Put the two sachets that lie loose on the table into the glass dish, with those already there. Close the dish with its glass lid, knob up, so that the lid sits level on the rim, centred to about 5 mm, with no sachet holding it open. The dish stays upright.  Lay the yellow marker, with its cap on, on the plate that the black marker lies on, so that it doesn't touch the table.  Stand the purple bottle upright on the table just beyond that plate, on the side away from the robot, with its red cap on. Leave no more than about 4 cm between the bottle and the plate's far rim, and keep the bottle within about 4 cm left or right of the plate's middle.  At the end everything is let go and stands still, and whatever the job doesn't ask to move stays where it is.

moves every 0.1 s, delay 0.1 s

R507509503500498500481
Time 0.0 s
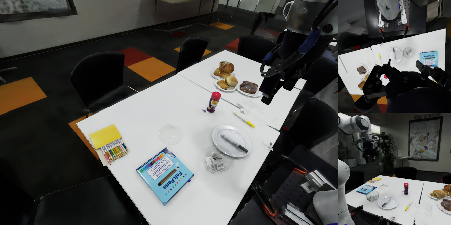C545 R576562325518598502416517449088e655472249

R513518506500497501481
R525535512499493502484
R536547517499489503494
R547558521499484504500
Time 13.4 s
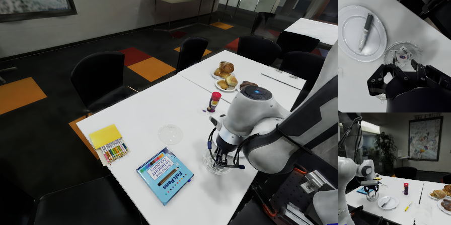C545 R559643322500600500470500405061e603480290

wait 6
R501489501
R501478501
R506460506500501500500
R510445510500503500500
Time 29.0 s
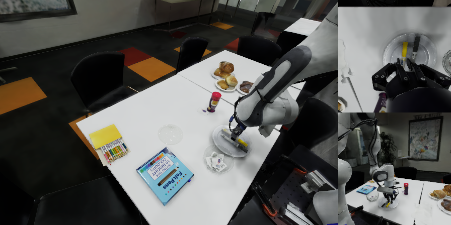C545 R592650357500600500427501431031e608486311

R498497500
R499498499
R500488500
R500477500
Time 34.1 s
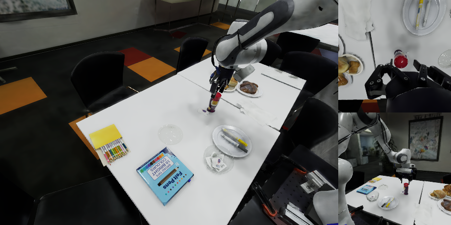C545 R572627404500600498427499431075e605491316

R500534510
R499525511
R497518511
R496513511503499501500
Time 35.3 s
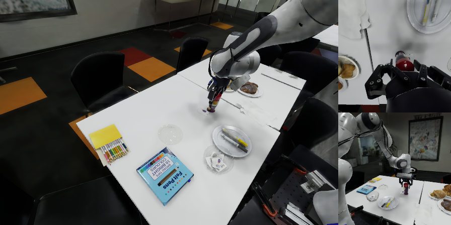C545 R572636406500600500428500431075e602496320

R499501502
hold
R499498499
R500498498
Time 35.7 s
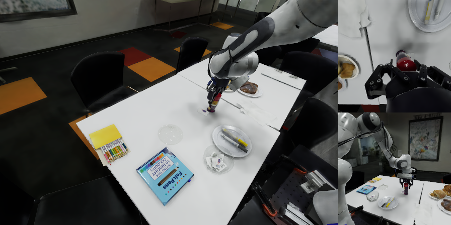C545 R572636407500600500428500431075e601497321

R500498498
R501498498
R501498498
R501498498
R501498498
R501498498
R501499498
R501499498
R501499498
R501499498
R501499498
R501499498
R501499498499500500460
R501499498500500500460
R500499499500500500460
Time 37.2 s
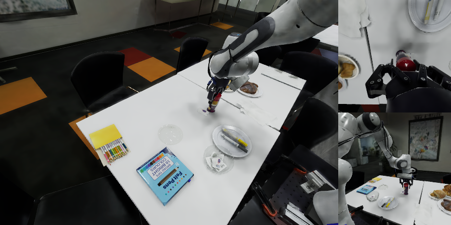C545 R572636407500600500428500431066e601497320

R500500499500500500460
R500500499500500500460
R500501499500500500460
R500502500500500499460
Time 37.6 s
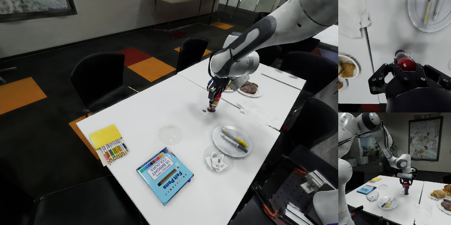C545 R572636407500600501428500431054e602497320

R500502500
R500502500
R500502500
R500502500
R500502500
hold
R500493499
R500483498
R497470488
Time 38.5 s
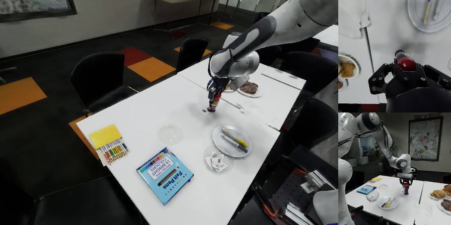C545 R572635406500600500428500431053e602496319

R494457479
R489456461
R486460445
R484476434
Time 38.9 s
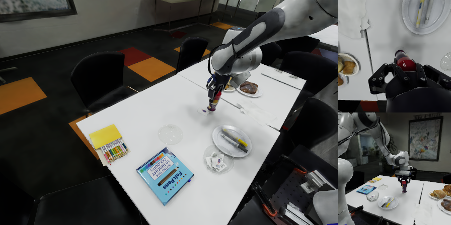C545 R568628401501600500429501430053e602492314

R485489430
R489506442
R493517456
R497521476502502501490
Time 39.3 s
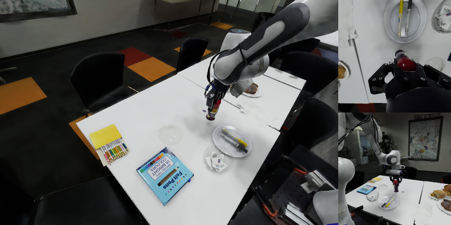C545 R563628380502600498429500430053e604485305

R498520490502502502490
R497514501502502503490
R496510507502502503490
R496506509502502503490
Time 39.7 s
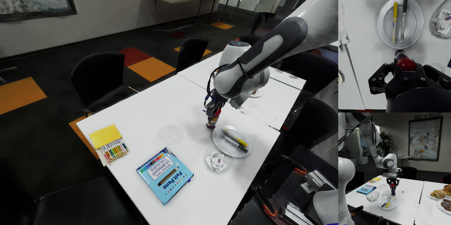C545 R563634374502600498428500430053e602486304

R496504509502501502490
R495502509502501502490
R495502509502500503490
R495502509502500503490
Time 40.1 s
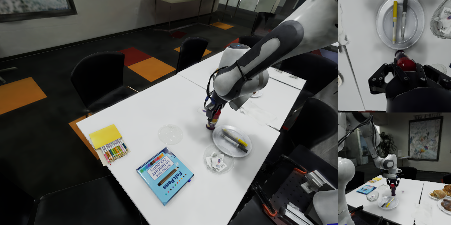C545 R563635374502600499428501431053e602486305

R495502509502500503490
R495502509
R495502509
R496502507
R496502506
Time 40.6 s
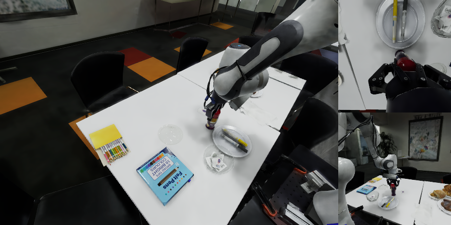C545 R563635374501600499428500431053e602486305

R497502505
R497502505
R498502504
R498502504
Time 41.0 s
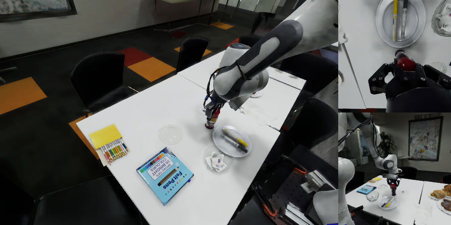C545 R563635375500600500428500431053e602486306

R499502503
R499502503
R499502502
R499501502
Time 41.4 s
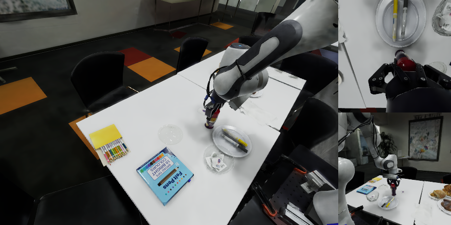C545 R562635375499600500428500431053e602487306

R499501502
R499501502500501499522
R500502501500501499522
R500502501500501499522
R501500500500501499514
